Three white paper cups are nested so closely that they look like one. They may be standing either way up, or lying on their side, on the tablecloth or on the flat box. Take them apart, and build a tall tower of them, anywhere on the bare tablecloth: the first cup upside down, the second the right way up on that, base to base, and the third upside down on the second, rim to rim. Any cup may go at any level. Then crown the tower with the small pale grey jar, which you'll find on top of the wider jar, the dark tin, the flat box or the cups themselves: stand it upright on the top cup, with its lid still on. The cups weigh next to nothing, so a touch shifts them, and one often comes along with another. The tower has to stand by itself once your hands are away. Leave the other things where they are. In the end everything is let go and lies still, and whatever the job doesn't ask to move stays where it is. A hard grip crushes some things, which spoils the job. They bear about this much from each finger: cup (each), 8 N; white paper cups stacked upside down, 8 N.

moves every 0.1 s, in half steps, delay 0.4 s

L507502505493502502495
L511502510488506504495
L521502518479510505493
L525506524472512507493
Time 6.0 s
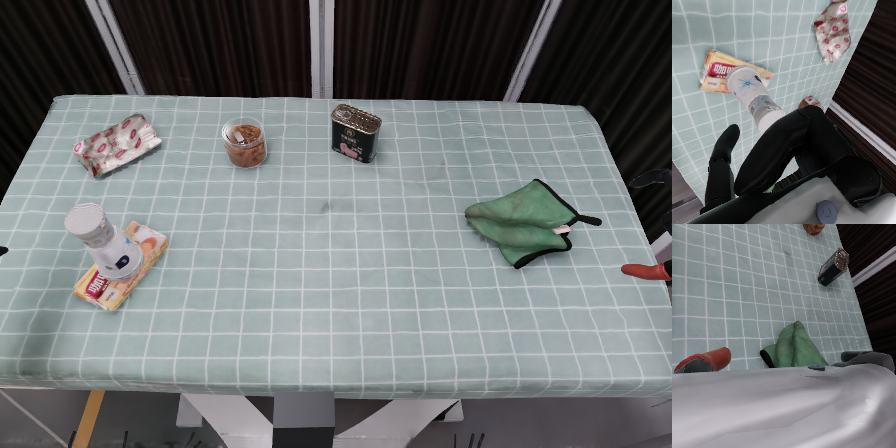C557 R599621328437565543513454588097e618552247 L396623332537574556485445582096e378559251

L530510523469514508500
L529516521469514510500
L530522517469514508500
L526524516472512507500
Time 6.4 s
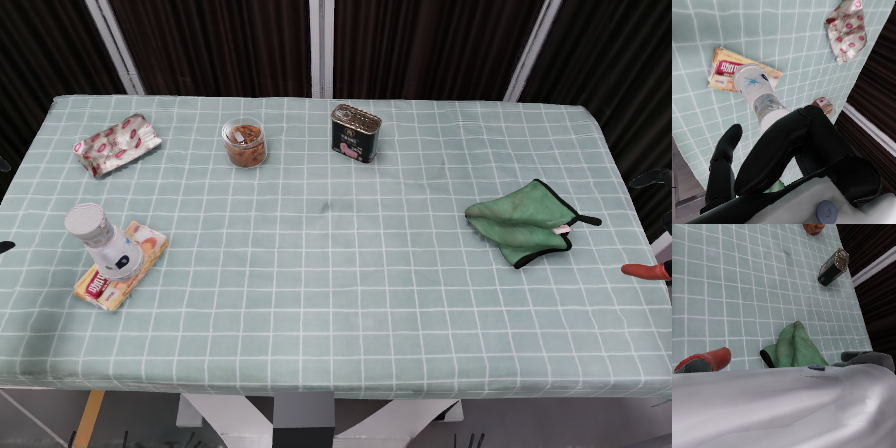C557 R599621328437565543513454588097e618552247 L400624336538582543492457590087e378552256

L516516510481508506500
L512512507485506505500
L513514505485506505500
L513512505488506504500
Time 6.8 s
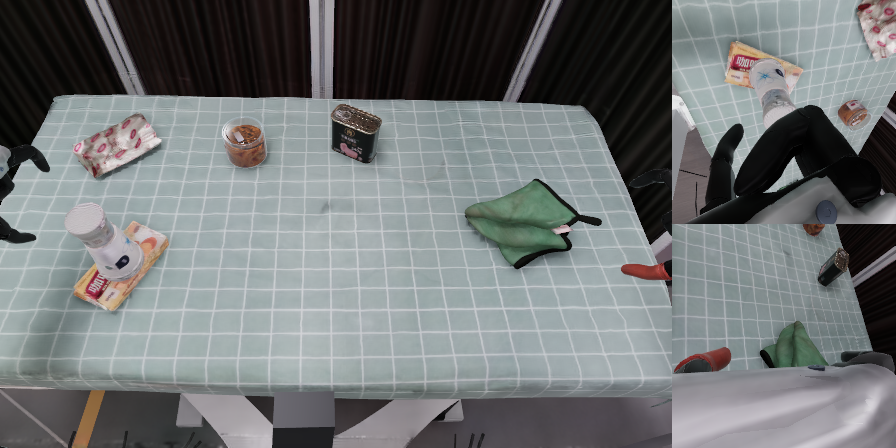C557 R599621328437565543513454588097e618552247 L406628339535591520503478597087e381540264

L509512505489504502500
L507510505490504503500
L506508506490504503500
L507508505490504503500
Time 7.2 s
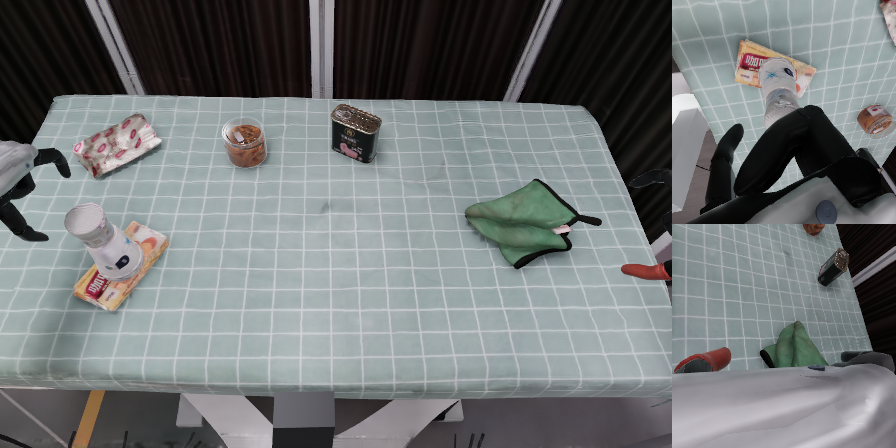C557 R599621328437565543513454588097e618552247 L409631341533594509508488599087e384535268

L507508505492504504500
L503504503495502502500
hold
L496500501
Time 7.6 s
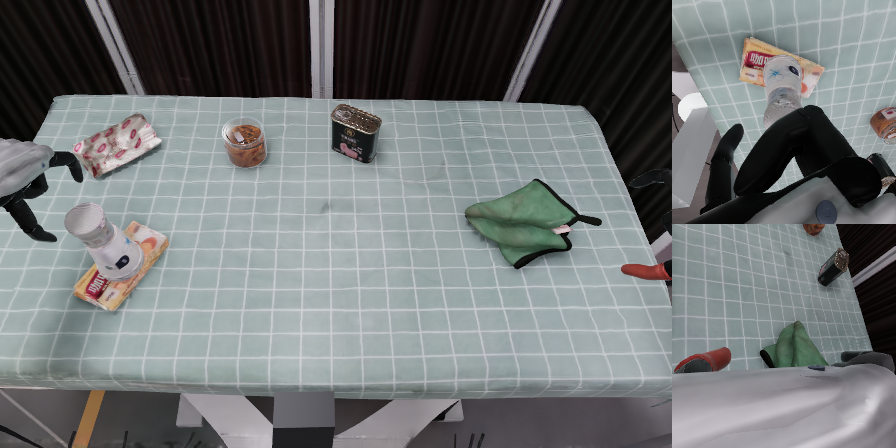C557 R599621328437565543513454588097e618552247 L411633341532595501511495599087e385533271

hold
hold
hold
hold
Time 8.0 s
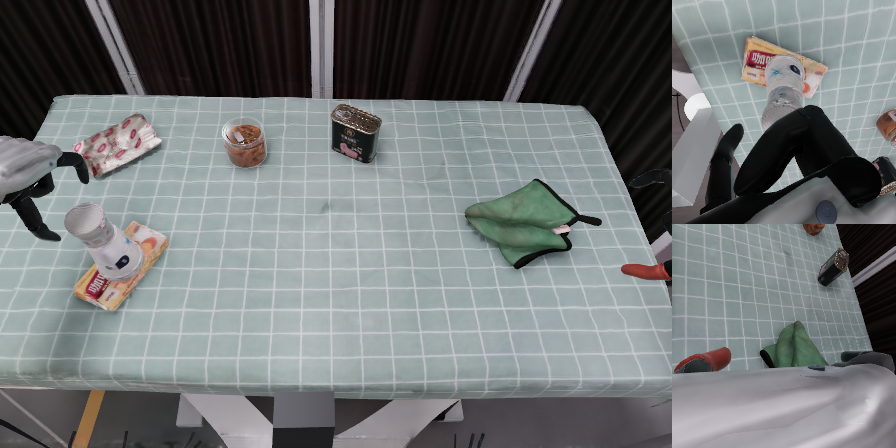C557 R599621328437565543513454588097e618552247 L411634342530595499512498599086e386533273

L502512501497500501495
L506522502495500502495
L513528500496500501493
L513528500498500499493
L510524501498500499493
L508518501
L506514500
L506514500
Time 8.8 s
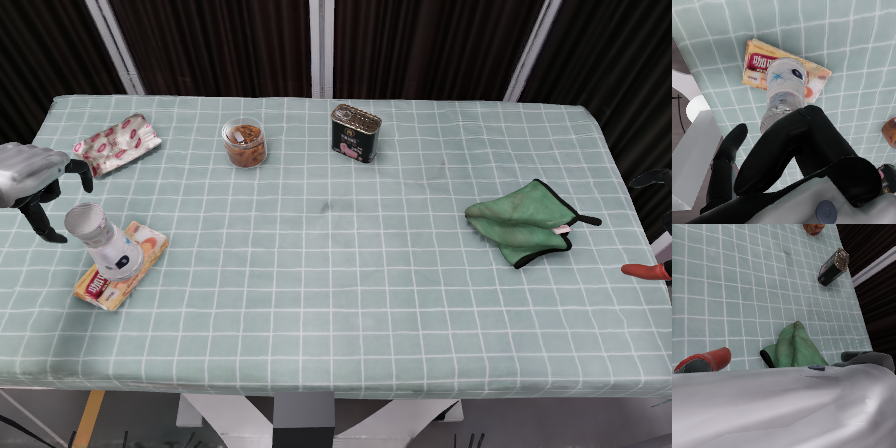C557 R599621328437565543513454588097e618552247 L412639342530595496512500599075e387536275

L504514501
L504514499
L504512499
L503506499
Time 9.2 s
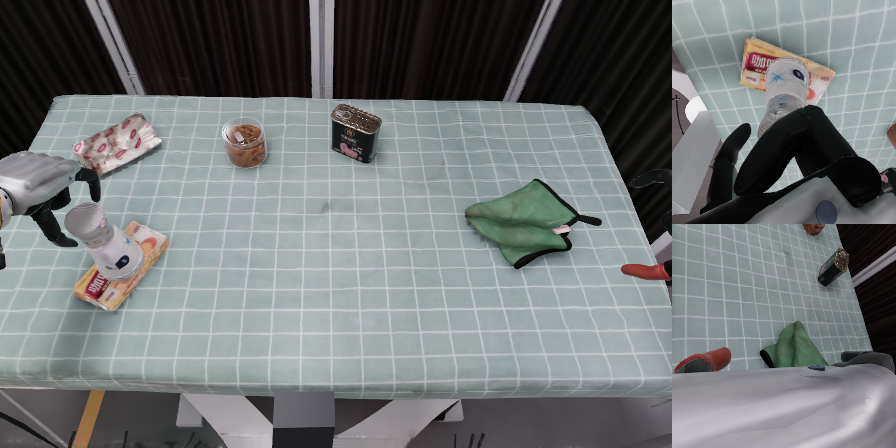C557 R599621328437565543513454588097e618552247 L413642342530595496512501599071e387539277

hold
hold
hold
L500500500500500500495
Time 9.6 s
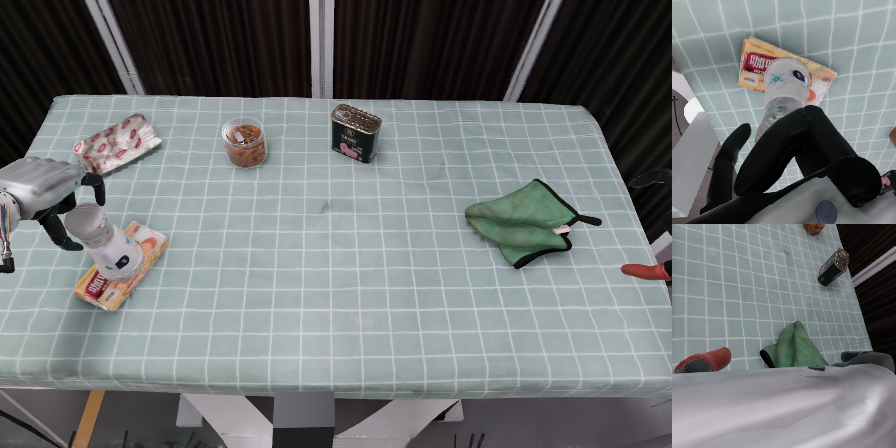C557 R599621328437565543513454588097e618552247 L414644342530595496512501599071e387541277

L500502500500500500495
L500502500500500500493
L500500500500500500493
L500500500500500500493
L500500500500500500493
L500500500500500500493
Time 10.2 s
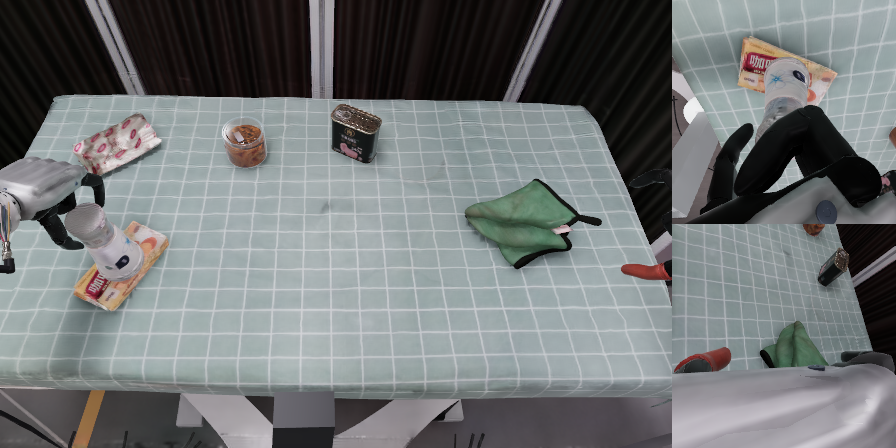C557 R599621328437565543513454588097e618552247 L414644342530595496512501599062e387541277

L500500500500500500494
hold
hold
hold
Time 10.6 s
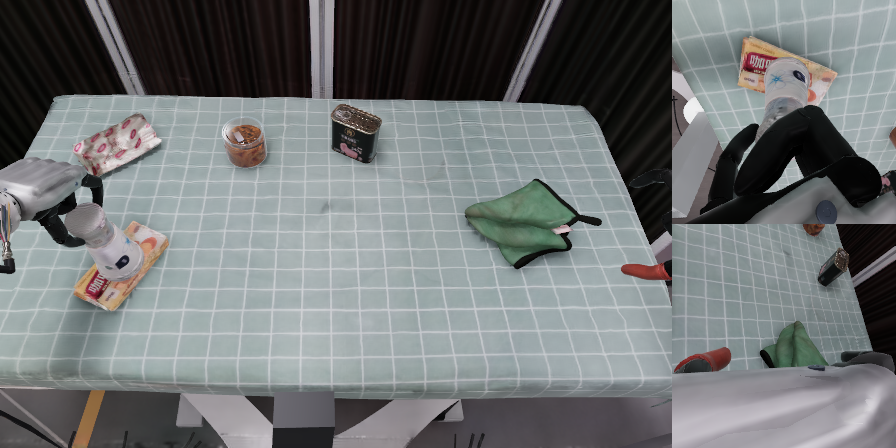C557 R599621328437565543513454588097e618552247 L414644342530595496512501599049e387541277

hold
L500488500
L500478500
L519470500
L539466497
L560486494
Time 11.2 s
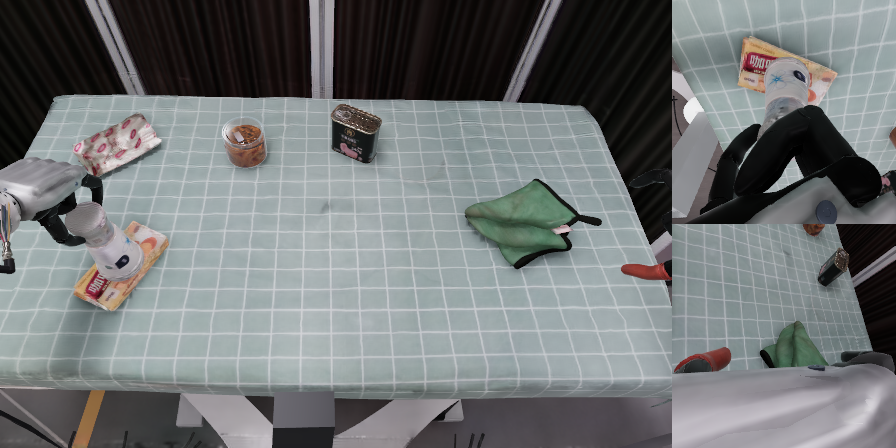C557 R599621328437565543513454588097e618552247 L414644341530595496512501599048e387540277

L564510493
L572526488
L548518492
L548518492
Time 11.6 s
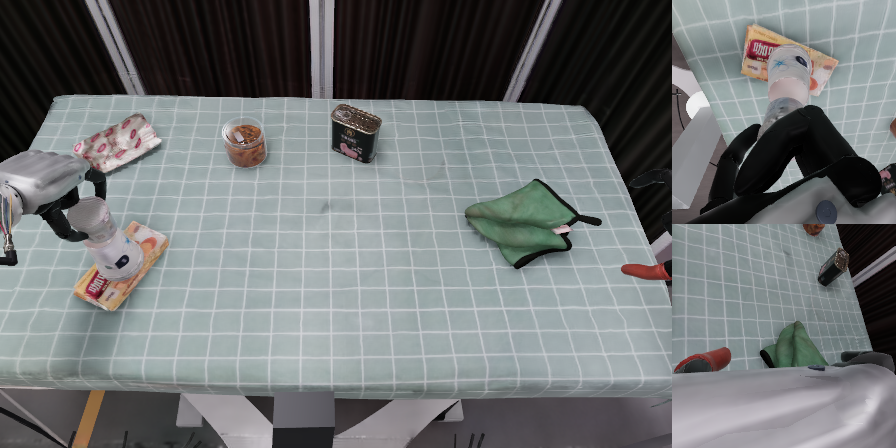C557 R599621328437565543513454588097e618552247 L420639341528596496512500599048e389538279

L557524491
L576530485
L551518493
L550518492
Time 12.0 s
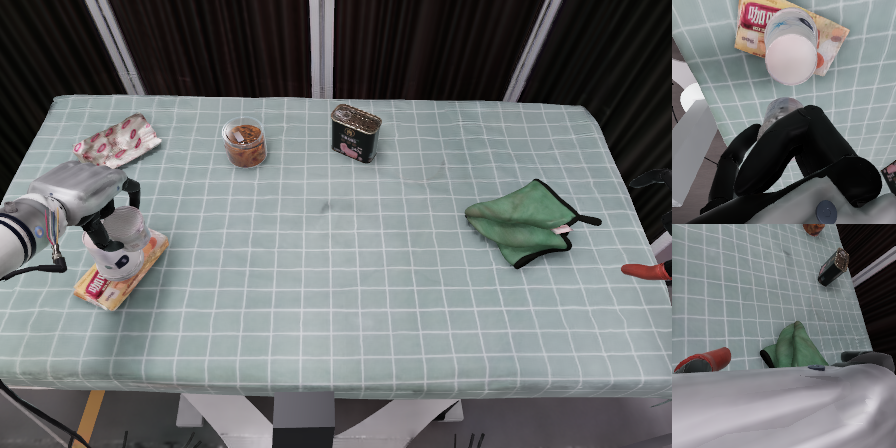C557 R599621328437565543513454588097e618552247 L430643339528596496511500599048e392546285

L557526491500502500500
L573530486
L549518494
L549520494
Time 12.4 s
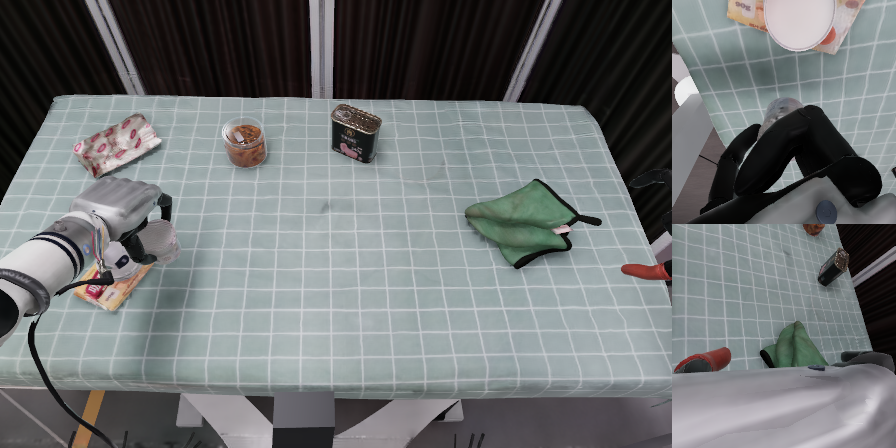C557 R599621328437565543513454588097e618552247 L441648337529596496511501599048e397556291

L556526492
L571530485
L548518492
L548518492
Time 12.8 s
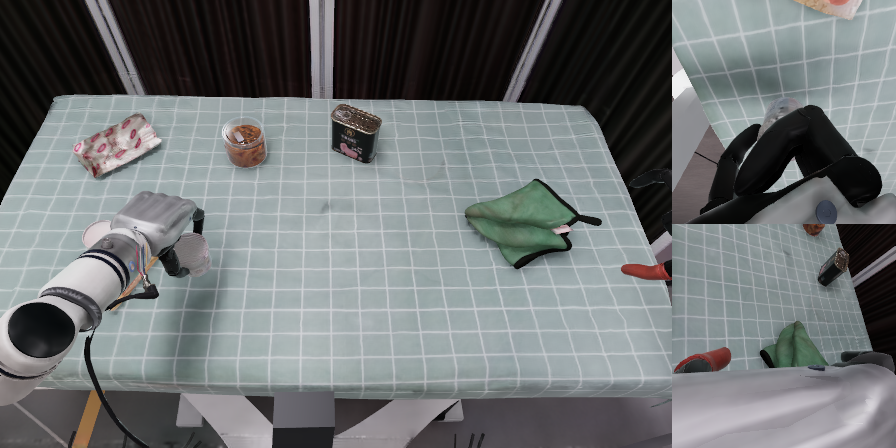C557 R599621328437565543513454588097e618552247 L452654335528596495512501599048e404566294

L557524491
L567528486
L548520492
L536518496
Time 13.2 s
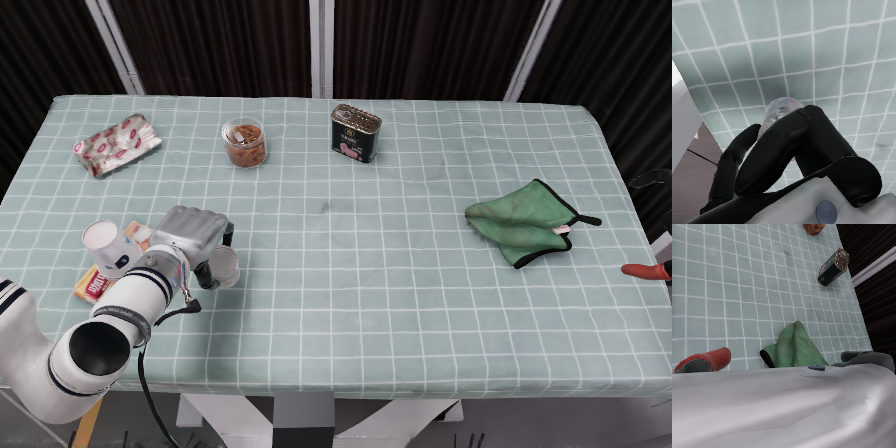C557 R599621328437565543513454588097e618552247 L464660332529596495513501599048e413577296

L529520497
L527518495
L523514495
L518512498
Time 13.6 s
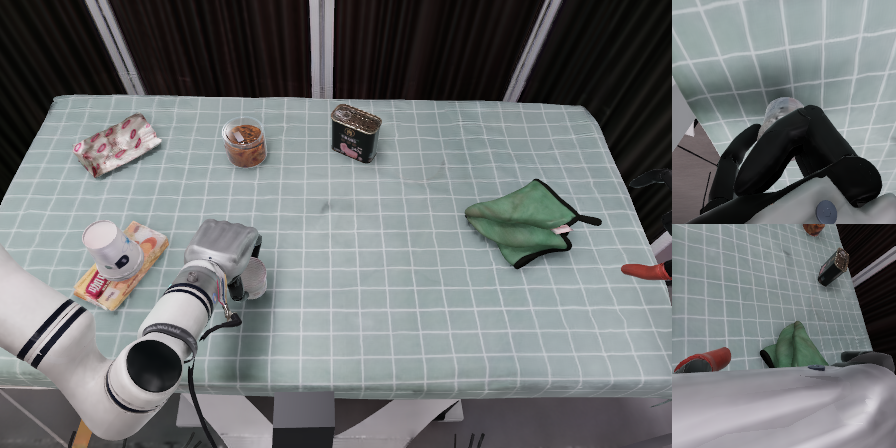C557 R599621328437565543513454588097e618552247 L473664330529596495513501599048e420584296

L515510499501502498500
L511504500
L506506500
L504512501
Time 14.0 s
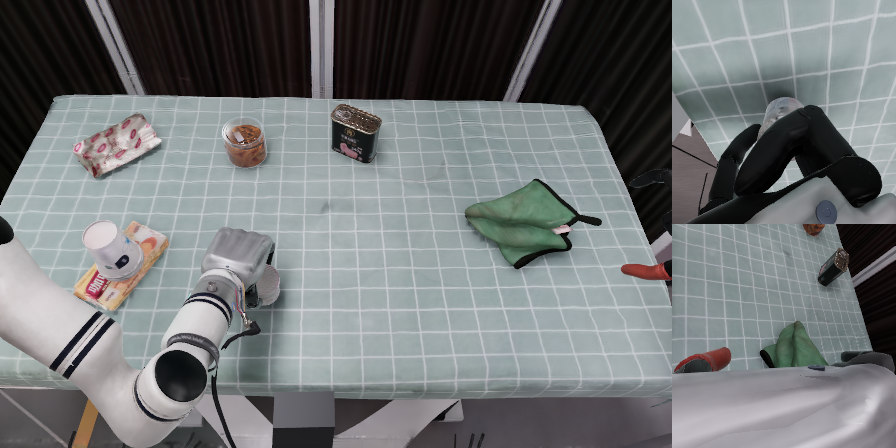C557 R599621328437565543513454588097e618552247 L477668329529596495513501599048e424587295

L504514499
L503510499
L503504499
hold
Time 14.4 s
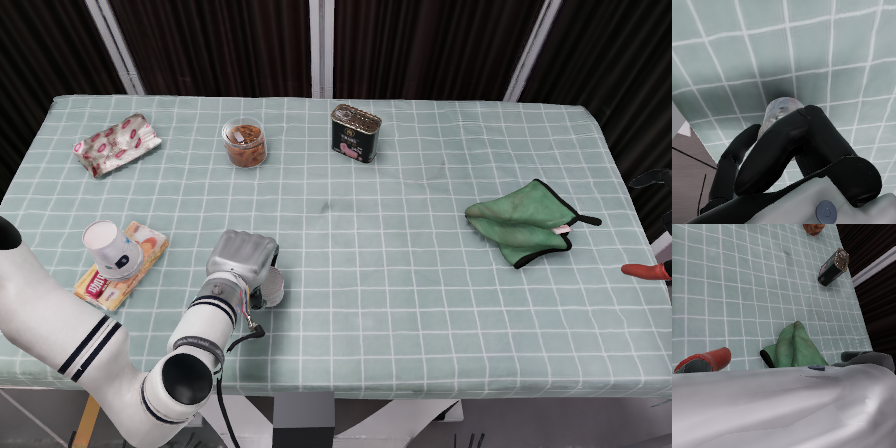C557 R599621328437565543513454588097e618552247 L478669329530595495513501599048e425588295

hold
hold
hold
hold
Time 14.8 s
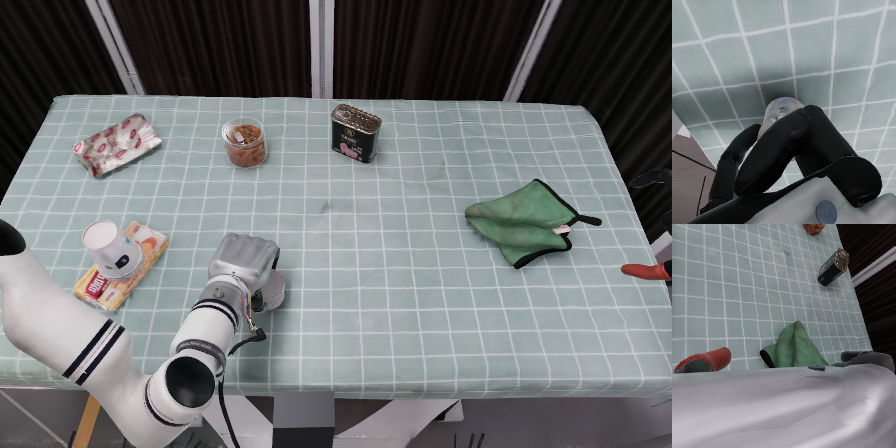C557 R599621328437565543513454588097e618552247 L478671329530595495514501599048e425589294

hold
L500500500500500500540
L500500500500500500540
L500502500500500500520
L500502500500500500506
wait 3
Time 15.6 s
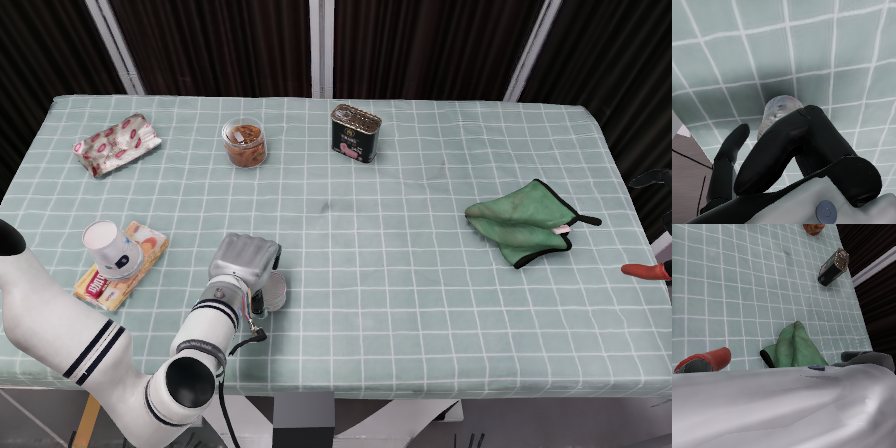C557 R599621328437565543513454588097e618552247 L478671329530595495514501599076e425589294

L496484501
L491470501
L478448507
L471436509
L454448515
L439464516501500503500
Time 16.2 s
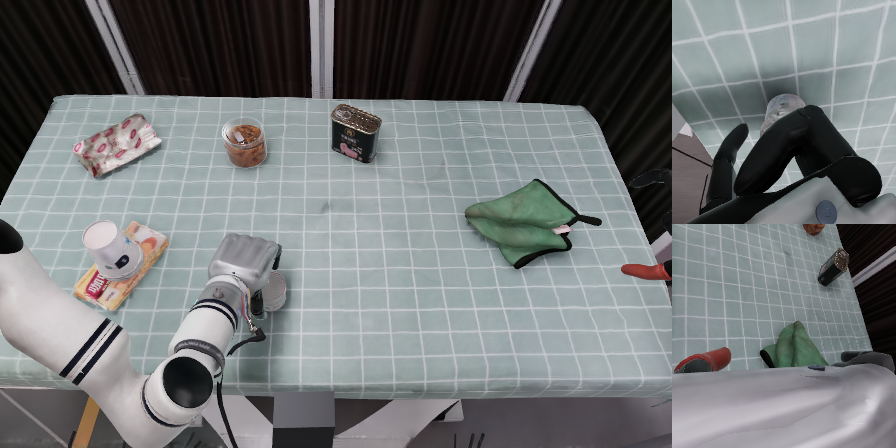C557 R599621328437565543513454588097e618552247 L477668329530595495514501599076e423587295

L435474515
L435478515
L431480515501500503500
L426482516
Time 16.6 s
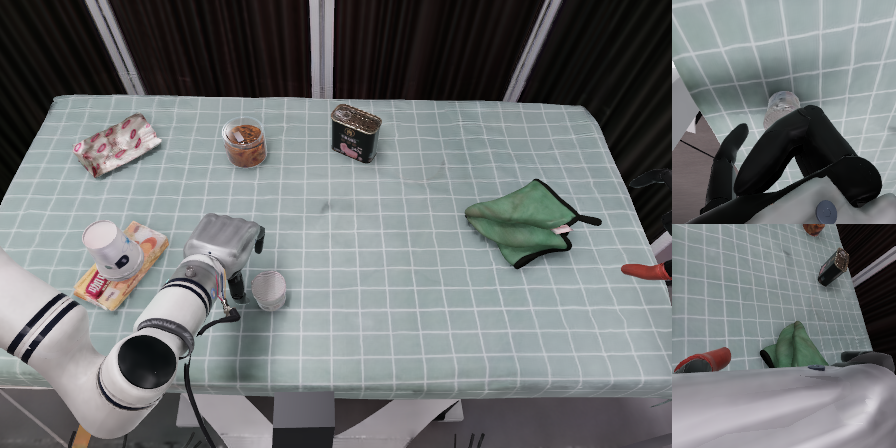C557 R599621328437565543513454588097e618552247 L469658331530595495514501599076e416579296

L451486512
L449486511501498504500
L442484513
L426482516
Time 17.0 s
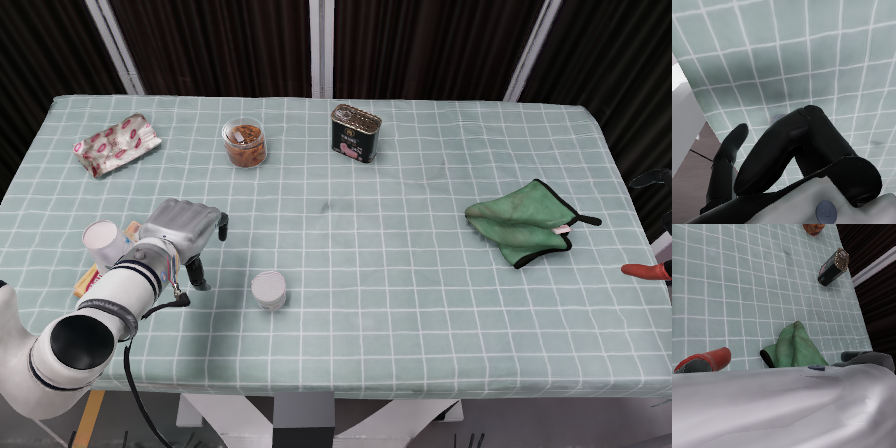C557 R599621328437565543513454588097e618552247 L456654334529596495514501599076e405569295

L447486511
L447486513
L440484514501502503500
L422482517502500507500
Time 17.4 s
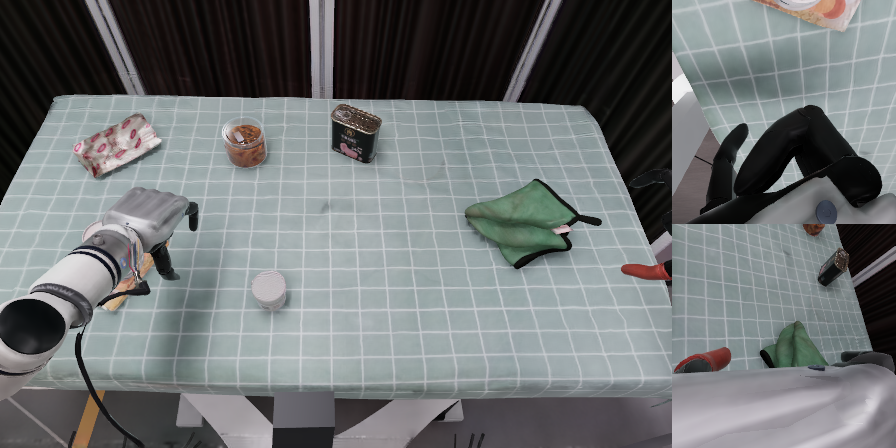C557 R599621328437565543513454588097e618552247 L444651336528596495513501599076e398560292

L447486511
L449490511
L445492512
L438492512
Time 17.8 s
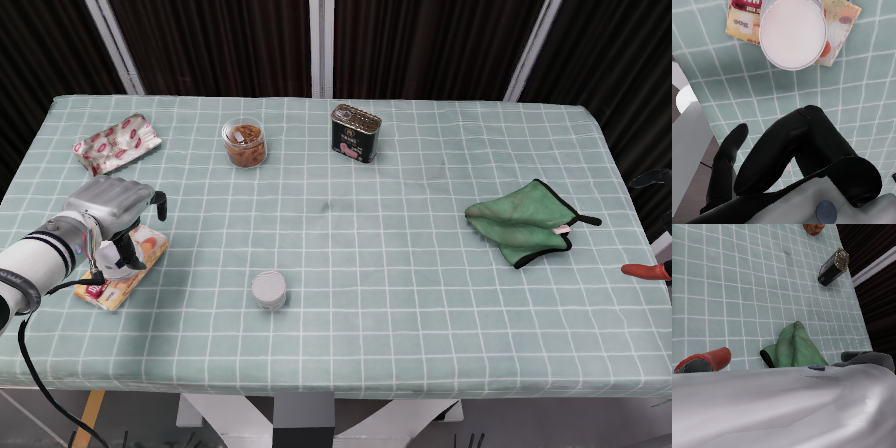C557 R599621328437565543513454588097e618552247 L431648339526596496513501599076e392551286

L452492508501500504500
L464494506
L470496506
L475496506
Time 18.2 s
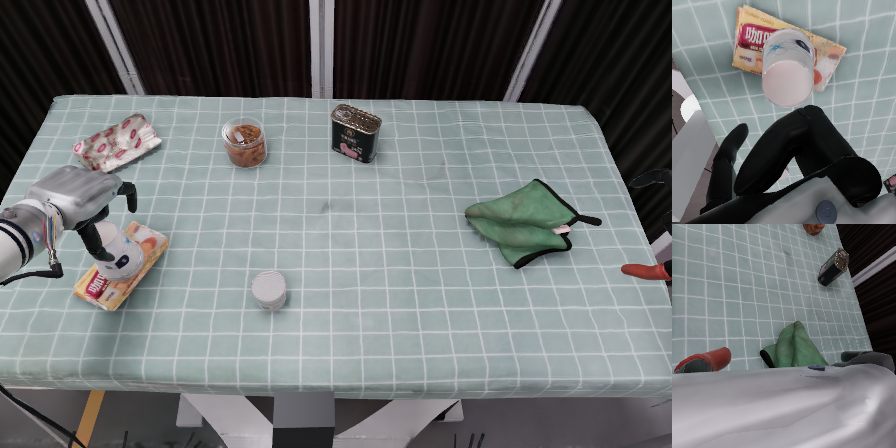C557 R599621328437565543513454588097e618552247 L421646341526596496513501599077e389545282

L479496505
L482496504
L483498505
L483498505
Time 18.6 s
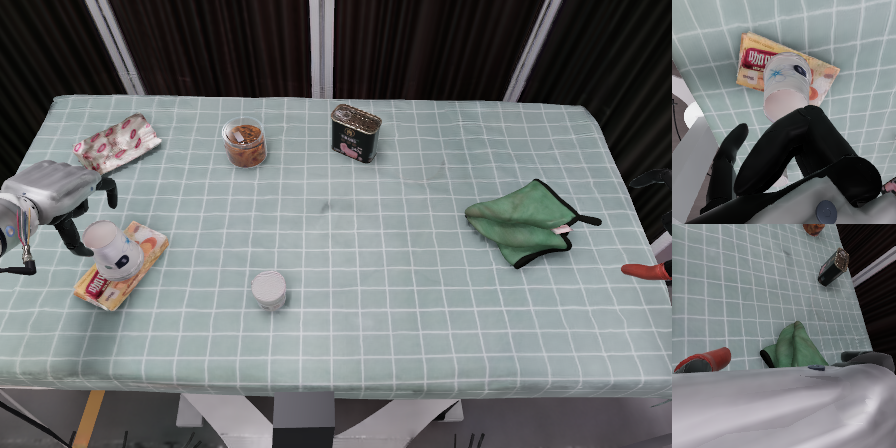C557 R599621328437565543513454588097e618552247 L416646342525597496513501599077e388543280

L483496505
L488496504
L494496504
L499496504
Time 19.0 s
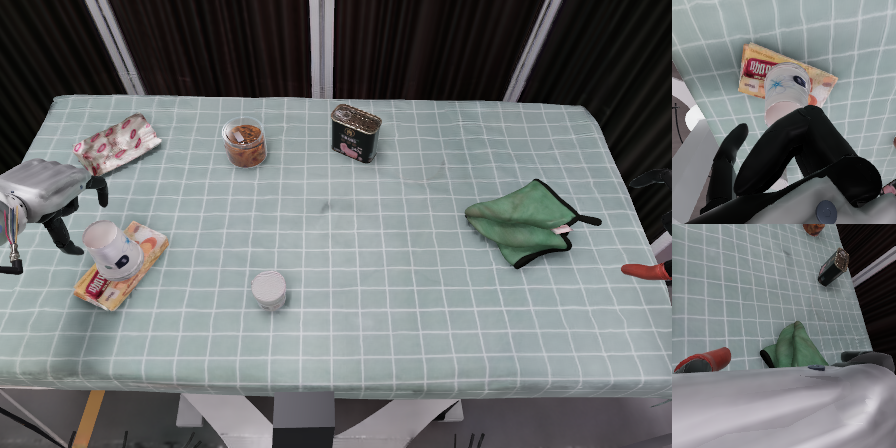C557 R599621328437565543513454588097e618552247 L413646342525597496513501599077e387542279

L497496503
L499496504
hold
hold
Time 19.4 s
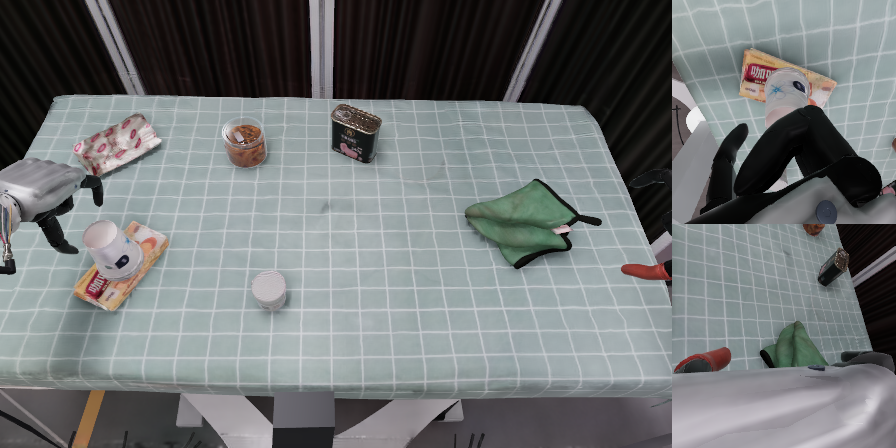C557 R599621328437565543513454588097e618552247 L412646342525597496513501599077e387542278

hold
L502510501499502502495
L506522500499506502495
L511530498500506500493
L508528494500504500493
L506524496500502500493
